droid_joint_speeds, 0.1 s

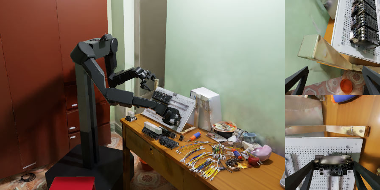R joints -47 12 38 -42 -98 -18 41, 640 -112 94, 49 60 -63, -33 -54 -77, 69. L joints -5 -19 -5 125 2 -14 -66, 373 216 205, 78 -3 -62, -35 -85 -39, 99. Camera 970 -1741 874, -31 89 -34, 94 33 0

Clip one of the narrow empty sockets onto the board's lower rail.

[-0.01, -0.03, 0.00, 0.10, 0.01, 0.07, 0.00, 0.45, 0.00, 0.00, 0.00, 0.00, 0.00, 0.00, 0.00, 0.01]
